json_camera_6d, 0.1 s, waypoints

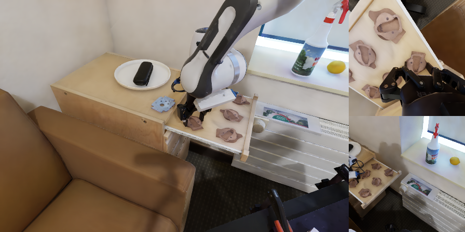R 74 22 752, -6 74 67, -90 25 -36, 68. Camera 492, 5 -73 -68
{"arm": {"position": [0.074, 0.022, 0.752], "rotation": [0.431, 0.621, -0.655, -0.901, 0.249, -0.356], "gripper": 0.068}}

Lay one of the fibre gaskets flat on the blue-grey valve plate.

{"arm": {"position": [0.074, 0.022, 0.753], "rotation": [0.430, 0.622, -0.655, -0.901, 0.247, -0.357], "gripper": 0.045}}
